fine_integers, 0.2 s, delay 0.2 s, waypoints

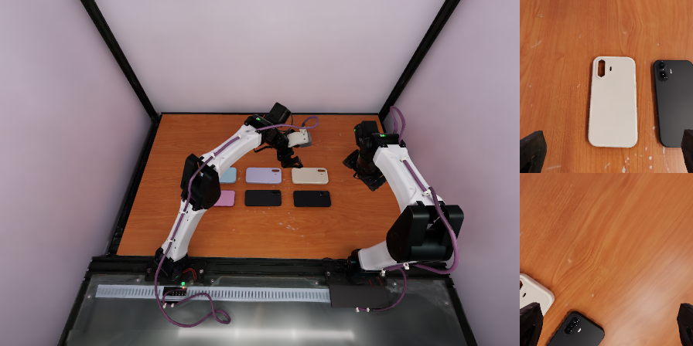R 301 -344 151, 18 -28 -94, -82 -57 1, 89. L 389 -125 148, 2 -68 -73, -100 -3 1, 88. Camera -118 0 851, 52 2 -85, 2 -100 -2
30054,-34415,15067,26139,-13569,4397,8896,38927,-12458,14830,18124,-17504,7107,8839

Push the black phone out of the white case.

30145,-34433,15080,26085,-13622,4416,8916,37369,-6759,21396,17652,-17554,7204,8904
